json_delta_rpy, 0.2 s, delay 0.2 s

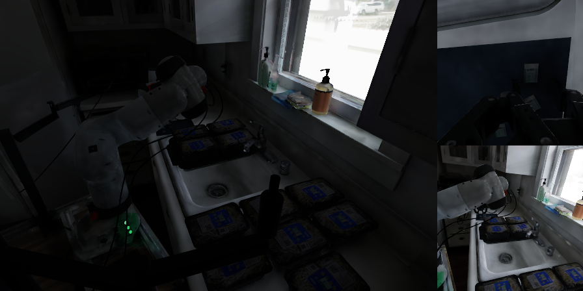R 436 483 32, 5 12 -99, -91 42 1, 39. Camera -92 -675 673, 54 66 -53, 78 -63 0

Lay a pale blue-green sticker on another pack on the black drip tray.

{"arm": {"position": {"x": 0.2, "y": -0.3, "z": -0.1}}}
